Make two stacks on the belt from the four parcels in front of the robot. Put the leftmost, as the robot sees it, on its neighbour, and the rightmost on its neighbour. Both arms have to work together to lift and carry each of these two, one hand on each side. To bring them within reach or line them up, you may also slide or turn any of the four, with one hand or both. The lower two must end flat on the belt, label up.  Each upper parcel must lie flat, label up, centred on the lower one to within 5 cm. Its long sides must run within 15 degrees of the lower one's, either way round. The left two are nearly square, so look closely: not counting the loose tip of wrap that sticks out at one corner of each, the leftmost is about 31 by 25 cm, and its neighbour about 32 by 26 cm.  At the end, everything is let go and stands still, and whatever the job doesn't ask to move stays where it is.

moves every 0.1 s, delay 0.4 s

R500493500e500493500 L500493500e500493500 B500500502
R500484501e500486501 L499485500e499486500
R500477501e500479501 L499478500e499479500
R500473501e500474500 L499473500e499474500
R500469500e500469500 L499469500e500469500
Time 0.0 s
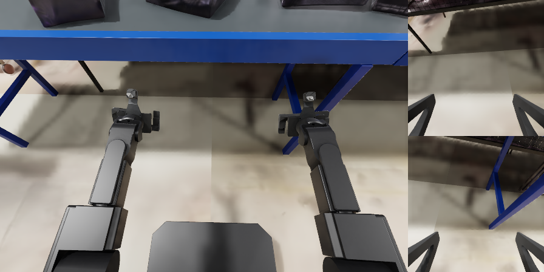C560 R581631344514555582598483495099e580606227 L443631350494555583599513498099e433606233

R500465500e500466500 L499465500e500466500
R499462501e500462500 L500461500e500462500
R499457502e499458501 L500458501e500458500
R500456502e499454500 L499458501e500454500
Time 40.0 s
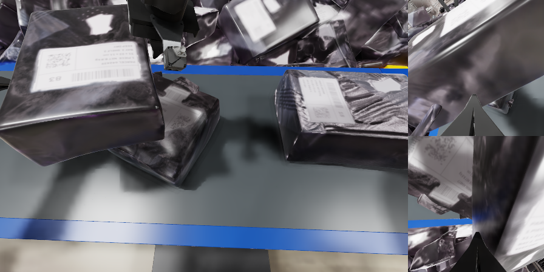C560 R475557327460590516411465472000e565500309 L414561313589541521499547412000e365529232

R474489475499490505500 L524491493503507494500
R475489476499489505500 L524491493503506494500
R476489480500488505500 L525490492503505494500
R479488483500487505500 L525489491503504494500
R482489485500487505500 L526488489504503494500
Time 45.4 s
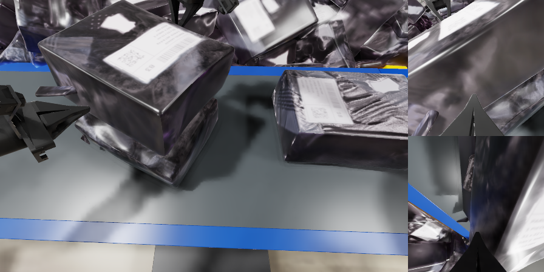C560 R484559352461590483457465417000e561501310 L447565302565536567551544426000e372550206

R464516464495487503500 L510498500504498497500
R466518462495488503500e476507500 L508494501505500496500
R466516462496487503500e477503500 L505493503505500497500
R468512461496487501500 L503493504505499497500
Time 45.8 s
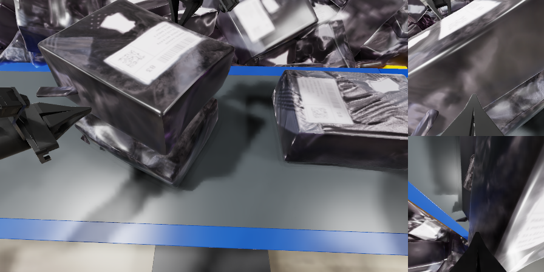C560 R484559352461590482460465415000e560501310 L447567302563536569553545428000e373551206

R465507461496488502500 L501492505505499498500
R466507461496488503500 L499493505504499497500
R466509460495488503500 L499494505503499498500
R467510459495488502500 L499495504502499498500
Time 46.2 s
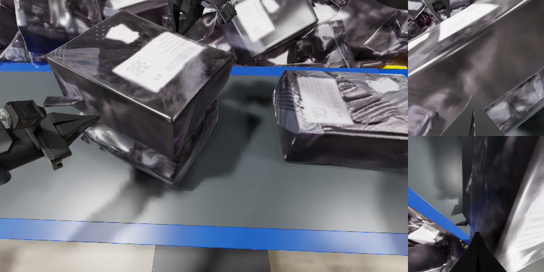C560 R484565353461590480460465415000e557503310 L450571300563536569554544428000e375555204

R467511459495488502500 L500495504503499498500e506510499
R468511459495488502500 L499494505503499498500e506511498
R469510460495488502500 L499491506503498497500
R470510460495488502500 L499490505504498498500
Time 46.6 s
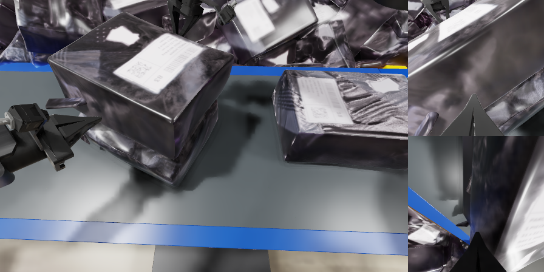C560 R483566353461590481460465415000e557503310 L450572300563535569554544428000e375556204

R470510461495488502500 L499490504504498498500
R470510461495488502500e482504500 L498490504504498498500
R470510461495488502500e482504500 L498490504503498498500
R470509460495488501500 L498491504503499498500
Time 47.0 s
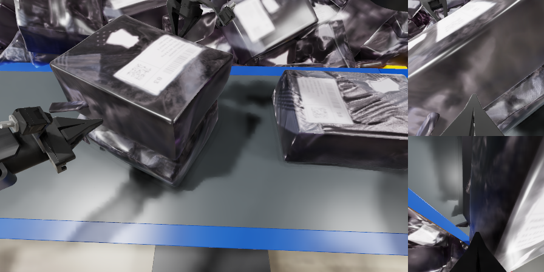C560 R483566353461590481460465415000e556503310 L450573300563536568553544428000e376558203

R470509460495488501500 L499491504503499498500
R470509460495488501500 L498491504503499499500
R470509460495488501500 L499491504503498499500
R470509460495488501500 L498491504503498499500
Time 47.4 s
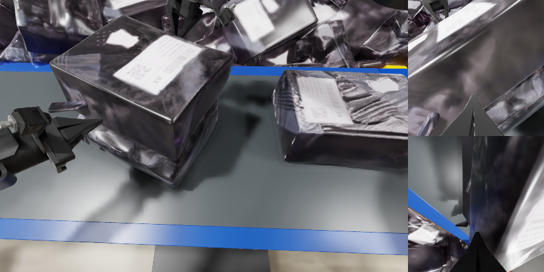C560 R483566353460590481461464415000e556503310 L449573300563536569554544428000e376558203

R470509461495488501500 L499491504503499498500
R470509461495488501500 L499491504503499498500
R473508465495489501500 L499492504503499498500
R476507469496491501500 L499493503503499499500
R481506477496494501500 L500494501502499499500
R487504484497496501500 L500496500
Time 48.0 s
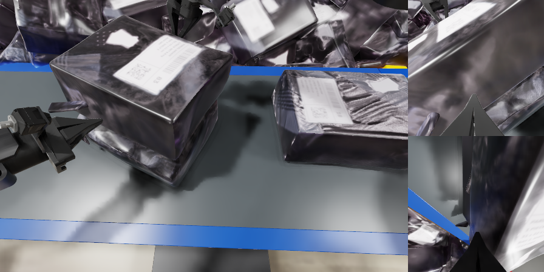C560 R483566353460590481461464415000e556503310 L449573300563536569554544428000e376558203

R492503492498498500500 L500498499500500499500
R498501499499500500500 L500500498
R503500508 L497500492
R507500515500501500500 L494500486
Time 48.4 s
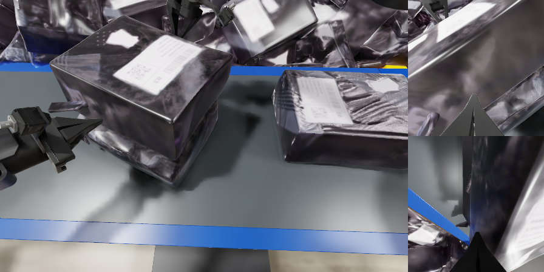C560 R483566353461590480461464415000e556503310 L449573300563535569554544428000e376558203

R507488519500503500500 L493488483
R507476516 L495472483
R502460513 L498457487
R500451511 L499452490
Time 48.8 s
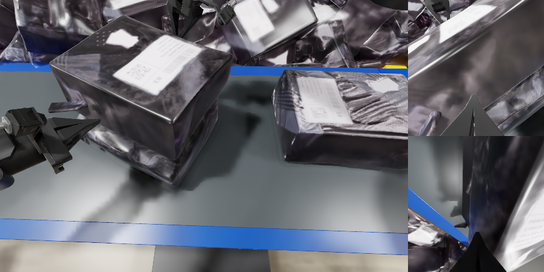C560 R484566354462590480462465414000e555503310 L448572299564534569554544428000e376557201

R507452513501506504500e502471494 L504457508495501504500
R515463514499510505500e511475494 L507465524489499505500e470445556
R527485513498511501500 L512477532488502507500e471428571
R529493513497512503500 L511486532488501505500
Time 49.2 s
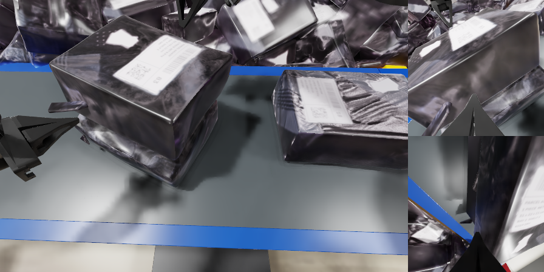C560 R487557358463590478461463416000e554501310 L445561294563534569556541428000e374548197

R525498508497509502500 L506497527487500505500
R519498504497508503500 L503498530487499506500
R518497504497508504500 L504498533486498504500
R520497504497508503500e516493497 L501502532487498508500
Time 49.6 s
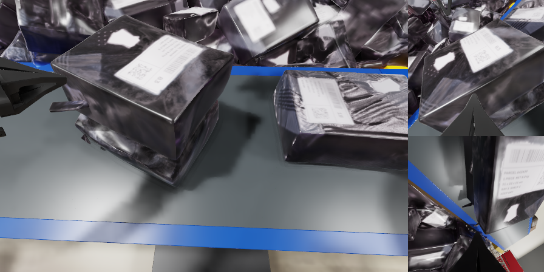C560 R493544364454587483451459423000e558492308 L449547305561548563557530423000e367520219

R521497506497509503500e516492496 L501499534488497505500
R523498507497509502500 L503495537488497503500
R520498505497508503500 L502495537490498505500
R521500506497509503500 L502494538490497504500
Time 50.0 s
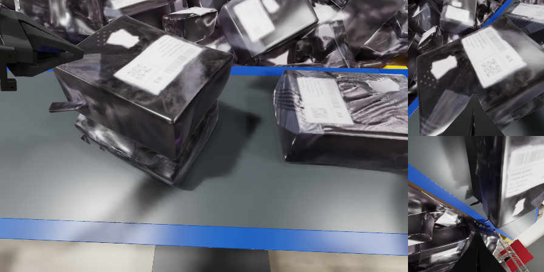C560 R499543366448584485446454430000e565492307 L452546315558561555556520419000e372487239

R521499505497509504500 L503495538488497503500
R520498505497508503500 L502495537490498504500
R521497505497509503500 L503493539490497503500
R520497506497509504500 L503494540488496503500
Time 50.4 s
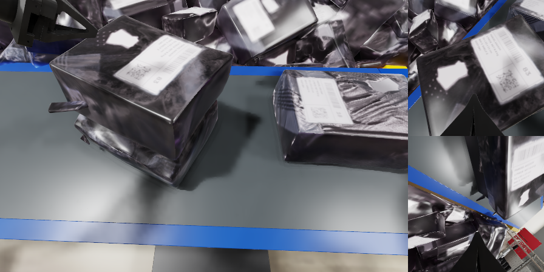C560 R507542369443581491438450440000e572490306 L455544328553573543559505419000e386470257

R519497504497508503500 L503495539490497504500
R518497505497508503500 L503494536492497503500
R515497503498506503500 L502495531492497502500
R513497503498506503500 L502496528493498502500e512511523
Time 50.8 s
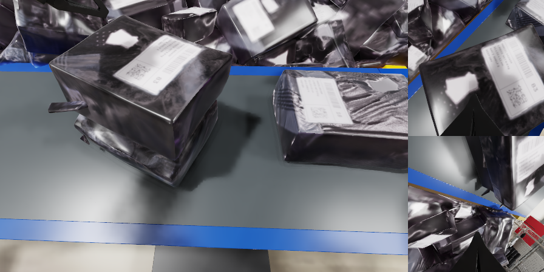C560 R514542371439579495434445449000e577490304 L457542338549581531560494420000e396465267

R511497502498505503500 L502496524495498501500e505514519
R509497502499504502500 L503496519496497498500
R506498500 L501498512
R505497499499501501500 L503499509498500501500
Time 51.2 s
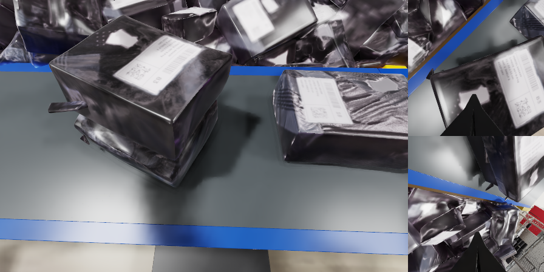C560 R520541374436577499431442458000e582491303 L459541350544588520562486423000e407464278

R505497500499502502500 L503500507497500501500e495515508
R506497501499503502500 L503501510497500500500e492519509
R507498501 L504500509497500497500
R506497500499502502500 L496499510497497499500
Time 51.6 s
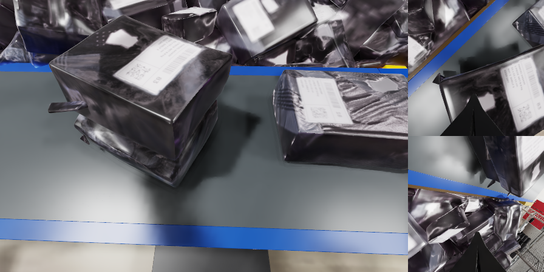C560 R523541375435576501429440462000e584491302 L460539355543589516564482426000e409468284

R506497501499503502500 L498498510498498500500
R505497500 L502499506e492516505
R503497499 L504501503e490515504
R500497498 L503501500499500496500
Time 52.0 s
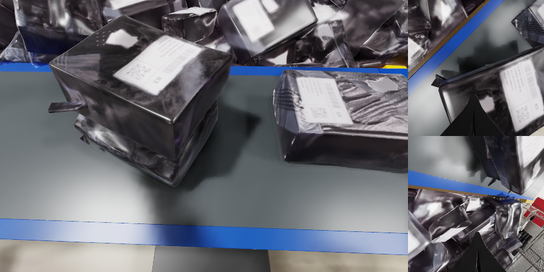C560 R524541375434575503429439464000e585491302 L460539358542590512565479427000e409472287

R501497499 L495502499
R500497498 L495501500
R501498499 L495500500
R501498499 L497500500
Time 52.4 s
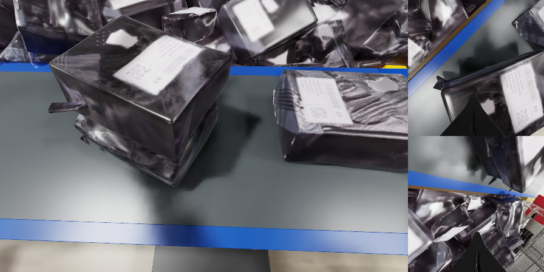C560 R526541376434575504429439466000e586491302 L463539360541590511564479426000e408475288

hold
hold
hold
hold
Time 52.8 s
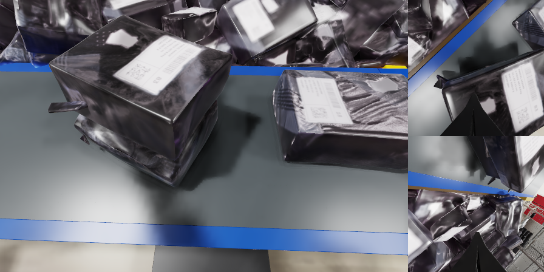C560 R526541375433575503429438466000e586491301 L461539360542590511565479427000e408476288

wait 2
B501495494
B501492489
B500489484
B500488482
L502500500 B500487480
L502500500 B499487480
B499487480
B499487480
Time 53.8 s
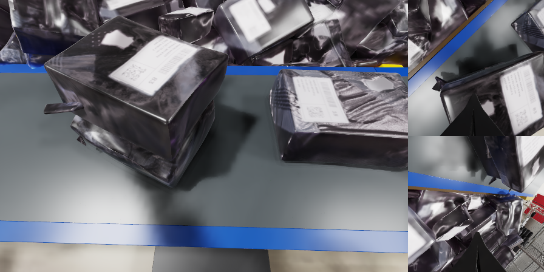C560 R526540375433574503429438466000e586491301 L461539360542590511565478427000e407476288

B498487480
B498487480
B498487480
B498487480
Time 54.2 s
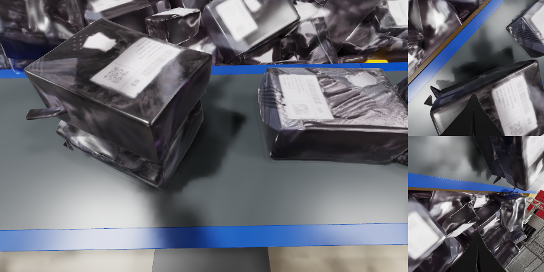C560 R526540375433574503429438466000e586491301 L461539360542590511565478427000e407476288

B498487481
B498487481
B498487481
B498487481
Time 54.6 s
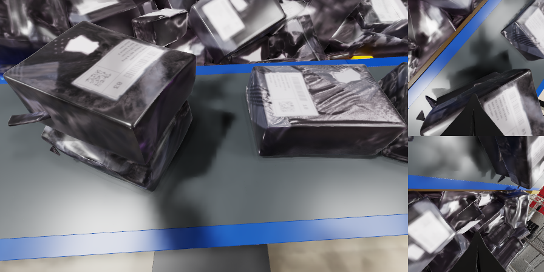C560 R526540375433574503429438466000e586491301 L461539360542590511565478427000e407476288

B498487480
B497487480
B497487480
B498486480
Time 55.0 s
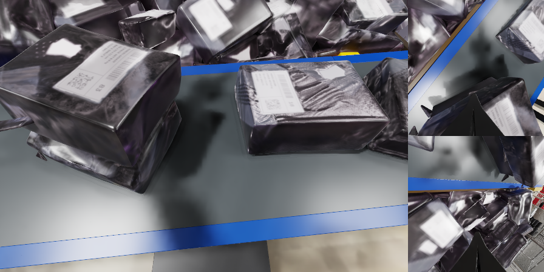C560 R526540375433574503429438466000e586491301 L461539360542590511565478427000e407476288

B498486480
B498486481
B498487481
B498487481
